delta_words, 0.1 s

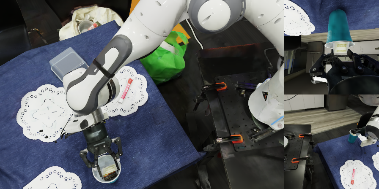R -110 952 164, 32 52 -79, 93 -2 36, 56. Camera 1090, 0 91 42, 100 0 0

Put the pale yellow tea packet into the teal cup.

R left 9 down 10 near 2 tipaway 1 tipleft 2 close 41
